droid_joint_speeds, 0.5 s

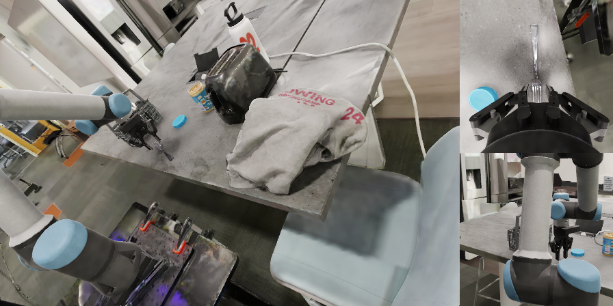R joints -160 -71 115 -132 -92 129, 440 287 42, -2 -5 -100, -94 34 0, 39. Camera 134 -720 501, 39 70 -60, 47 -71 -52

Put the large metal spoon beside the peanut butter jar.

[-0.18, -0.11, 0.16, -0.26, 0.45, -0.28, 0.41]
